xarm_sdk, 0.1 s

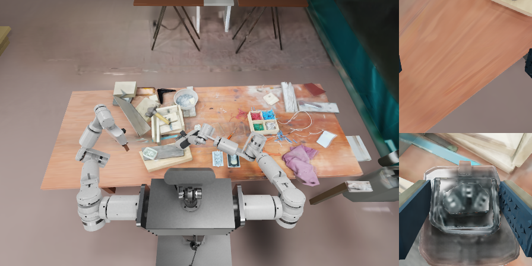R 518 85 110, 49 40 -77, 64 -77 1, 50. L 408 426 227, -6 -2 -100, -66 -75 6, 94. Camera -165 -22 1336, 51 -1 -86, -1 -100 1
right.set_servo_cartesian([517.8, 84.6, 109.7, 179.5, -39.6, 39.8])
right.set_gripper_position(450)
left.set_servo_cartesian([408.5, 426.2, 227.3, 176.7, 2.1, -41.8])
left.set_gripper_position(850)

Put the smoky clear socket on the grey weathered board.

right.set_servo_cartesian([480.9, 144.0, 131.8, 181.1, -41.3, 49.7])
right.set_gripper_position(61)
